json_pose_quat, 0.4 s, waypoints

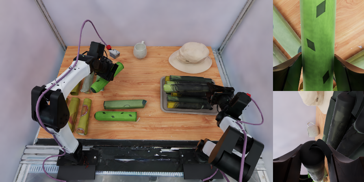R 320 -382 146, 95 0 -30, -30 -4 -95, 41. L 417 162 141, 46 -30 -83, -60 -80 -5, 53. Camera -110 -2 859, 51 1 -86, -1 -100 -2
{"right": {"position": [0.320, -0.382, 0.146], "rotation": [0.412, -0.581, 0.559, -0.425], "gripper": 0.041}, "left": {"position": [0.417, 0.162, 0.141], "rotation": [0.070, 0.907, -0.309, 0.279], "gripper": 0.053}}

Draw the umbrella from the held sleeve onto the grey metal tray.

{"right": {"position": [0.286, -0.426, 0.097], "rotation": [0.397, -0.594, 0.593, -0.372], "gripper": 0.009}, "left": {"position": [0.481, 0.146, 0.094], "rotation": [0.012, 0.935, -0.009, 0.354], "gripper": 0.024}}
